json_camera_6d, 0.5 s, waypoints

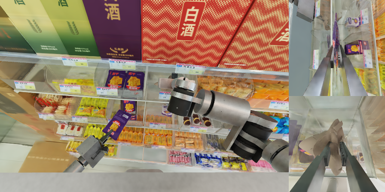R 139 -62 716, 3 -9 100, 100 8 -3, 15. L -156 172 645, 57 -58 58, -2 70 72, 6. Base. Camera 906, 0 -59 -81
{"right": {"position": [0.139, -0.062, 0.716], "rotation": [0.076, -0.993, -0.093, 0.997, 0.078, -0.026], "gripper": 0.015}, "left": {"position": [-0.156, 0.172, 0.645], "rotation": [0.819, 0.422, -0.389, -0.018, 0.696, 0.718], "gripper": 0.006}, "base": [0.000, 0.000, 0.000]}

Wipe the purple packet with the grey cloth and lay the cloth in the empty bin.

{"right": {"position": [0.116, -0.088, 0.686], "rotation": [0.017, -0.899, -0.437, 1.000, 0.027, -0.016], "gripper": 0.000}, "left": {"position": [-0.157, 0.172, 0.645], "rotation": [0.819, 0.421, -0.389, -0.018, 0.697, 0.717], "gripper": 0.000}, "base": [0.000, 0.000, 0.001]}
